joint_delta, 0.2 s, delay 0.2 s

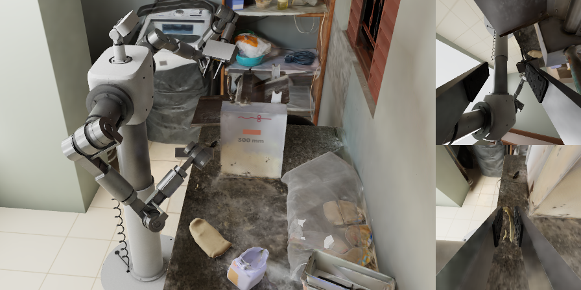R joints 124 -94 -130 -93 52 84 -40, 271 115 181, -2 73 -68, 100 6 4, 15. L joints -129 -44 95 -117 -121 118 -131, 300 411 464, -31 -63 -71, 88 -47 3, 55. Camera 537 -1562 1411, -8 82 -56, 99 10 0

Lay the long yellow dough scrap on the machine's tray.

R433415492441368436620495 L500500500500500500500501
